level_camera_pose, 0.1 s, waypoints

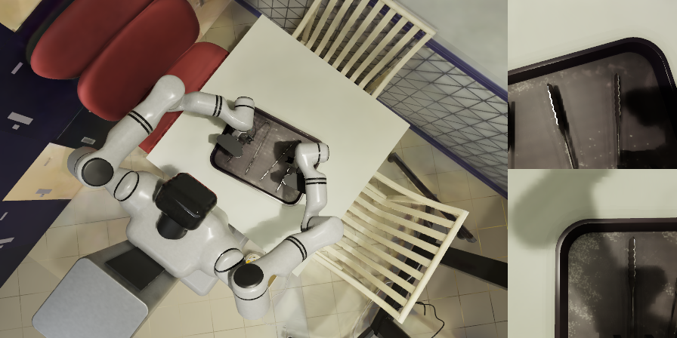R 167 1176 96, -3 100 -4, -88 -1 47, 25. L -33 1176 209, -2 100 -5, -73 2 68, 26. Camera 1261, 1 100 7, 100 -1 0
R542794274497600496412499547025 L492794302498600495427502568026

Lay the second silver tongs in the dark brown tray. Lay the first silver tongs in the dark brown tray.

R548787265497600496412500548026 L482787306497600496427501568026
